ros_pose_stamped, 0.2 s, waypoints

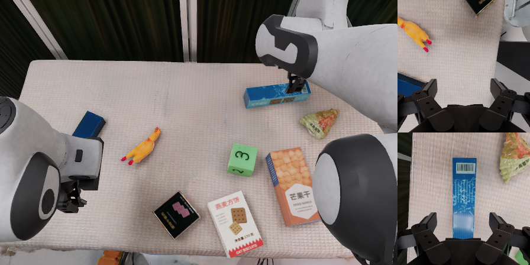R 649 -276 116, 0 0 -100, -99 -15 0, 78. L 320 234 205, 0 0 -100, -100 0 0, 79. Camera 169 -20 847, 39 0 -92, 0 -100 0
right_pose: {position: {x: 0.6486, y: -0.2756, z: 0.1162}, orientation: {x: 0.757, y: -0.653, z: 0.000, w: 0.001}}
right_gripper: {position: 0.0783}
left_pose: {position: {x: 0.3204, y: 0.2339, z: 0.2050}, orientation: {x: 0.706, y: -0.708, z: -0.002, w: 0.001}}
left_gripper: {position: 0.0793}

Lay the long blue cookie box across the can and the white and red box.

right_pose: {position: {x: 0.6466, y: -0.2718, z: 0.0770}, orientation: {x: 0.759, y: -0.651, z: -0.009, w: -0.002}}
right_gripper: {position: 0.0784}
left_gripper: {position: 0.0791}
